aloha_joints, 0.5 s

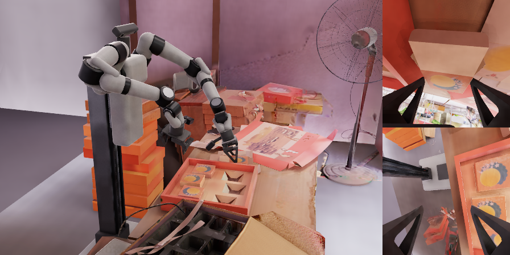R joints -59 77 -69 -125 22 37 -63, 308 -196 160, -22 32 -92, 96 -12 -27, 89. L joints -58 22 -78 -78 -54 -9 -50, 517 16 54, 38 -6 -92, -23 96 -16, 88. Camera 906 -1661 824, -32 88 -34, 94 34 0
[-1.012, 0.391, -1.356, -1.370, -0.938, -0.154, -0.866, 0.98, -1.027, 1.352, -1.202, -2.187, 0.384, 0.651, -1.105, 0.99]

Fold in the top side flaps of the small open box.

[-1.010, 0.359, -1.354, -1.338, -0.943, -0.159, -0.874, 1.00, -1.027, 1.352, -1.202, -2.187, 0.384, 0.651, -1.105, 0.99]
